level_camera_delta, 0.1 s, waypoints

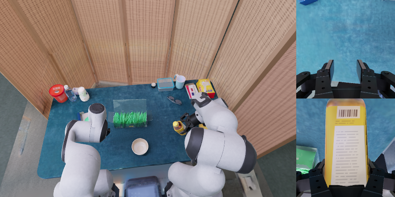R 229 1060 494, -64 76 -12, 24 5 -97, 54. L -288 1025 418, -18 98 -2, 97 18 12, 36. Camera 1228, 1 82 57, 100 -2 0

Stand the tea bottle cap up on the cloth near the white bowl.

R470499486497504513460 L500500500500501500499
